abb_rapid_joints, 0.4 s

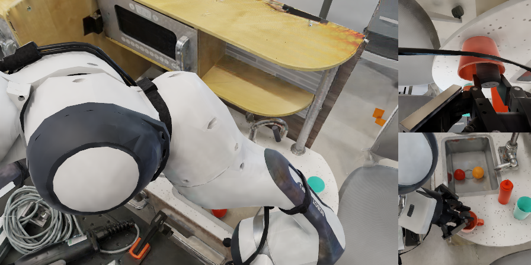R joints -17 62 -24 -101 116 132 -141, 549 -360 56, 66 12 -74, -18 98 0, 27. Camera 189 -356 896, 46 35 -82, 61 -79 0
MoveAbsJ [-17.4,61.6,-24.3,-101.0,116.1,132.4,-140.8], vmax, fine, tool0;
g_MoveTo 27.1;

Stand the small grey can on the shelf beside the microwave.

MoveAbsJ [-17.0,60.0,-24.9,-102.5,115.1,131.8,-140.5], vmax, fine, tool0;
g_MoveTo 0.5;
